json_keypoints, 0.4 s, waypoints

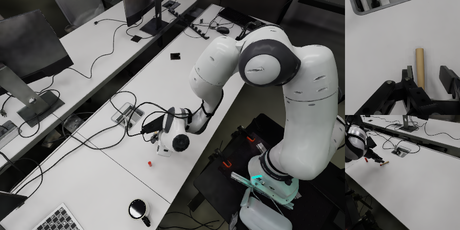R 502 232 49, 60 -10 -80, -14 -99 1, 42. Camera 138 455 929, 39 -35 -85, -67 -74 0
{"arm": {"points": [430.4, 243.2, 144.8, 506.3, 262.5, 48.7, 497.3, 200.7, 49.5]}}

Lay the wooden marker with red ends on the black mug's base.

{"arm": {"points": [436.4, 243.1, 119.7, 508.3, 264.6, 21.0, 500.0, 203.2, 21.0]}}
